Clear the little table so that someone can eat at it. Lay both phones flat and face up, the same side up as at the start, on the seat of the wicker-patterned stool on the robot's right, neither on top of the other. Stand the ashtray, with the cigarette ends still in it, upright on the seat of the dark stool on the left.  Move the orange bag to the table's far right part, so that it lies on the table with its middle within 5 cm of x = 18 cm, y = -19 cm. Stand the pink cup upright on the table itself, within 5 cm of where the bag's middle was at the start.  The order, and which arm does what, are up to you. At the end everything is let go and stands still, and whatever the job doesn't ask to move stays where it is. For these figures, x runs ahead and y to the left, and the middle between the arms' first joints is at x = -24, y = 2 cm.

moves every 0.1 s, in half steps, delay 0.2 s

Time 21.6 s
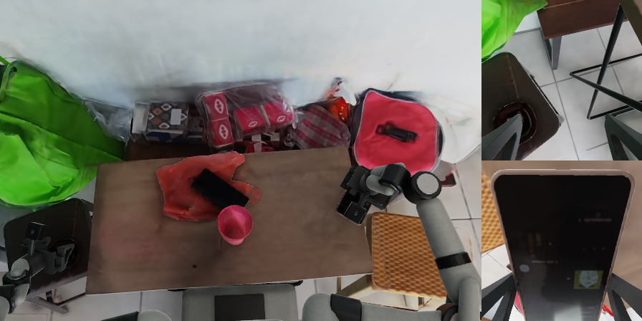C566 R583747331503600505416499554079e605696246 L366767300522575562597492475075e397663229

R548512498500510498490 L544436502510518492500
R532510497498506498490 L522456501506512496500
R538514494498510498490 L530462499506512496500
R554518492500514498490 L550458500508516494500
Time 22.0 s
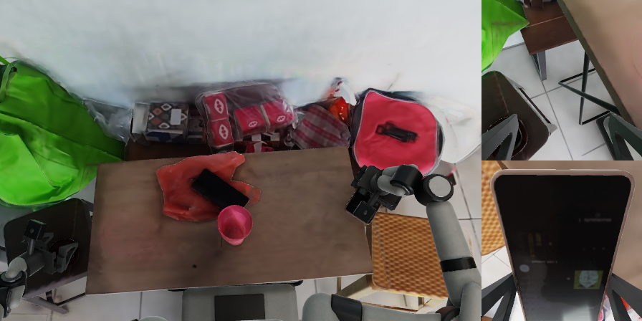C566 R590748331503600506419499558079e605697244 L373757301532571563593490465082e399659223

R546516494500512498490 L538464502508512496500
R545520488498512498490 L536466504508512496506
R555524484498514498490 L552466500508516496506
R569530481500520498490 L566462503512518495505
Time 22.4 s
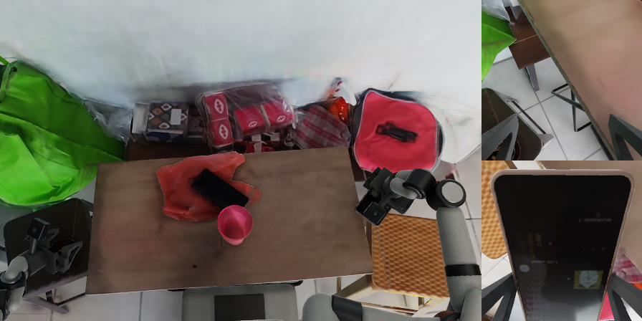C566 R599750329503600505424499565079e605700242 L380750301539566564589489456083e401656217

R565536479498520498490 L564462503512516497500
R557542479498520500490 L564470501510516496500
R555544482500522500490 L568472503512516497500
R549550484500522500490 L570476503512516497500
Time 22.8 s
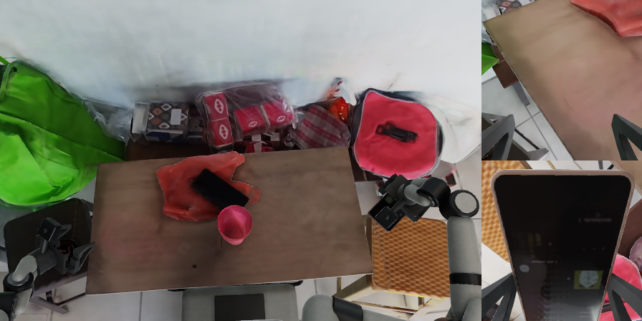C566 R611756325505600504433501574079e605704239 L393743301548560563583491446088e403655212

R547552484500522500490 L570478503510514496500
R543556486500524498490 L566476503510514496500
R541560488500524498490 L566474503512514497500
R535564488500522500490 L566476501512514495500
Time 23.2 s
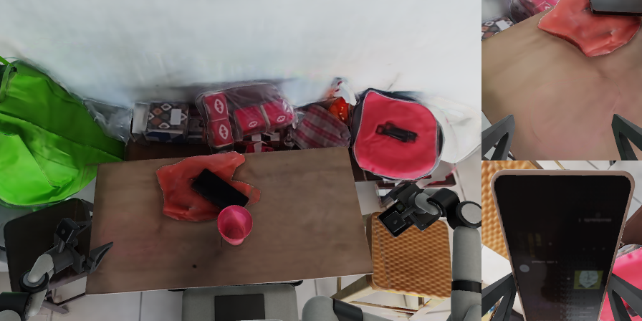C566 R621765322505600503445500584079e605706237 L407738301557554562576493436088e404654208

R535562488500524498490e498516496 L568476501510514494500
R529562489500522498490e498516500 L568476501510514494500
R522556499504522500490 L568474501510514494500
R522552505506522498490 L566476499510516494500
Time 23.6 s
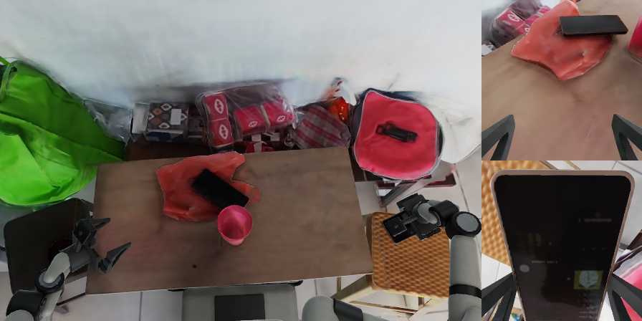C566 R629780317506600500461503592079e605709236 L421734301566547559569495428088e405654205

R526554503504522496490 L566474499510516492500
R522560499502520496490 L568474499508516492500
R522560499500520496490 L572474499508518492500
R524550507502520496490 L572472499508518490500
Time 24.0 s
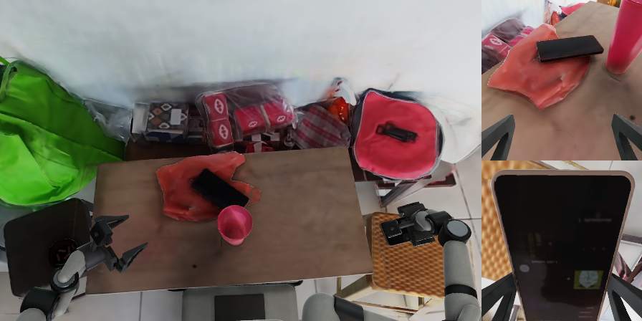C566 R632794315505600500477501597079e605709238 L434728301573539555561497421088e406654205

R527540523508520494490 L572474495506518490500
R519542529510522496490 L572474495506518490500
R510560506504520500490 L572472495508520490500
R508568498500516500490 L572474493506520490500
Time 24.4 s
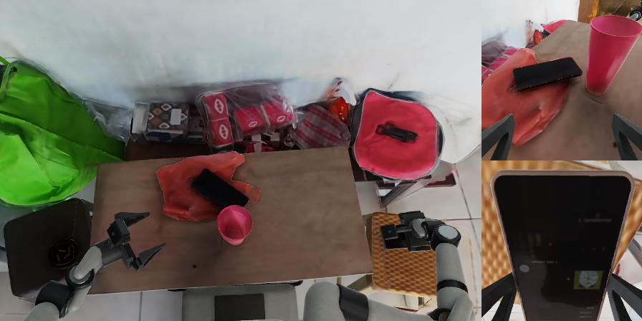C566 R637806314507600500492501600079e603712243 L448723300581531549552498415088e405655206

R504564502500512500490 L570474493504518490500
R497532514 L546484494502512494500
R495518520 L536486498502510494500
R503512518 L538484498502510494500
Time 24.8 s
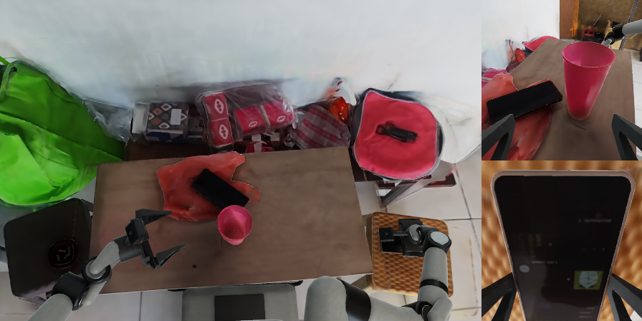C566 R639820311506600497505503600079e597723248 L461718299588524540541499409088e404655209

R504516510 L542484496502510494500
R498516508 L534486498502508494500
R498510510 L524488501502506496500
R500504510 L522490499502506496500
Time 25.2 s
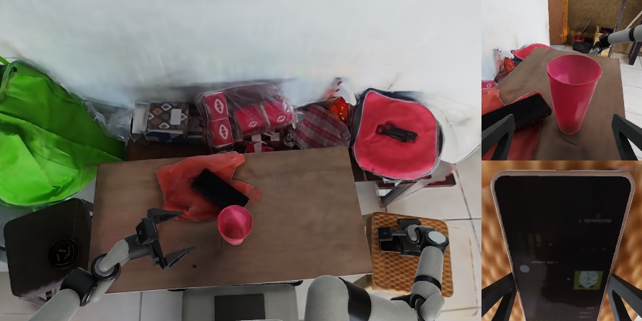C566 R640824312506600498505502600079e594725252 L468716298592521534535499406088e403655212

R502500510 L518490501502504496500
R504500508 L516492501500504496500
R504500506 L516492501
R502500506 L516490501500504496500
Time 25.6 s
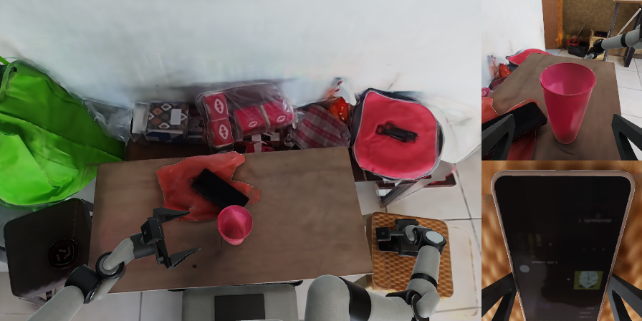C566 R639826312506600498505501600079e593726254 L471714298593519531532499405088e402656214

R500502506 L516492503
R500502506 L512494503
R500502506 L508496502
R500502504 L504498502
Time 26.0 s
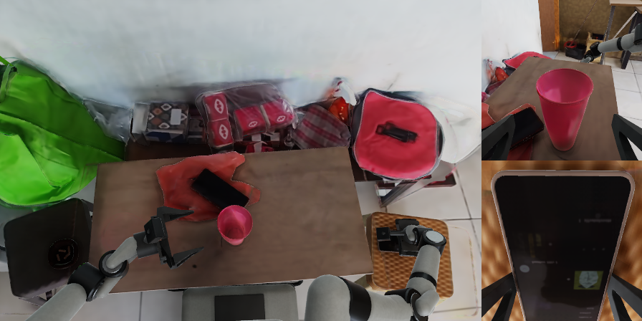C566 R639826313507600498505501600079e592726255 L473713297594517530530499405088e402656215

R498502504
hold
hold
hold
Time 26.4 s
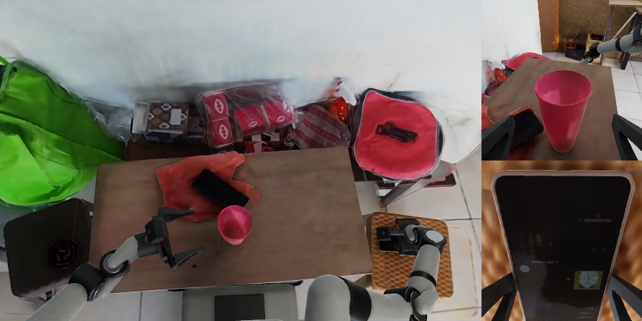C566 R640826313507600499505501600079e592726256 L474713297594517529530499405088e402656215

hold
hold
hold
R500500500500500500514 L508522502
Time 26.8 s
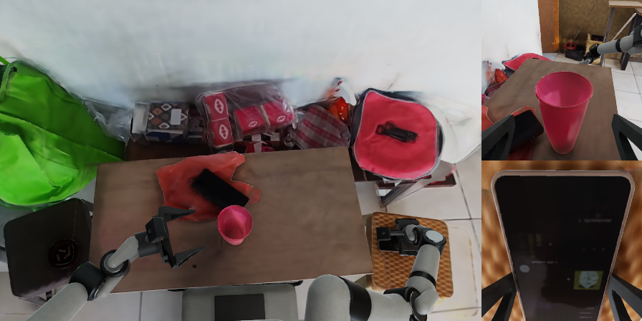C566 R640826313507600499505501600079e592726256 L474712298594516530530499405088e402656216

R500500500500500500512 L516544505
R500500500500500500510 L524564503
L526570501
R498480500 L532568503
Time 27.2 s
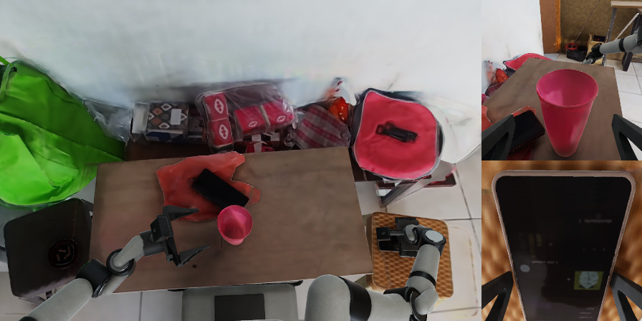C566 R640826313507600499504501600088e592726255 L476717299594516531531499405088e401657222

R496462500 L534564504
R498442496498494500500 L540552506
R499434488496488500500 L544536508
R498440494498488502500 L538524508
